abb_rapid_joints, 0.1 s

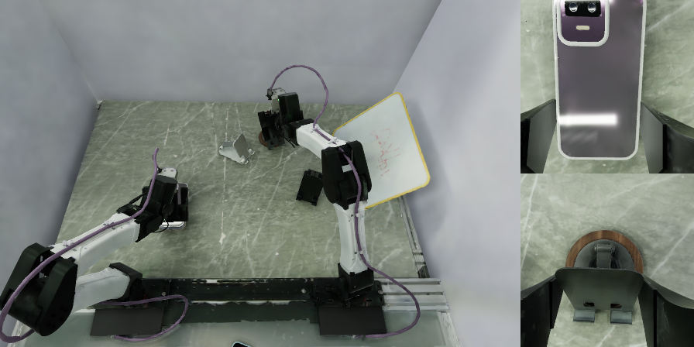R joints 18 131 98 -8 -4 -3, 562 -105 61, 70 31 -64, 40 -92 -1, 68. L joints -26 66 25 -11 -16 -20, 248 221 42, 65 -1 -76, -1 -100 1, 76. Camera -172 -12 954, 52 -4 -85, -1 -100 4
T_ROB_R: MoveAbsJ [18.5,130.8,98.5,-7.6,-4.1,-3.3], vmax, fine, tool0;
T_ROB_R: g_MoveTo 68.3;
T_ROB_L: MoveAbsJ [-26.2,66.2,25.5,-11.2,-16.4,-19.6], vmax, fine, tool0;
T_ROB_L: g_MoveTo 75.9;

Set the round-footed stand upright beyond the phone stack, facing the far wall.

T_ROB_R: MoveAbsJ [18.6,130.8,98.0,-7.1,-4.0,-3.2], vmax, fine, tool0;
T_ROB_R: g_MoveTo 51.1;
T_ROB_L: MoveAbsJ [-26.3,66.4,25.6,-12.2,-16.1,-20.0], vmax, fine, tool0;
T_ROB_L: g_MoveTo 87.2;
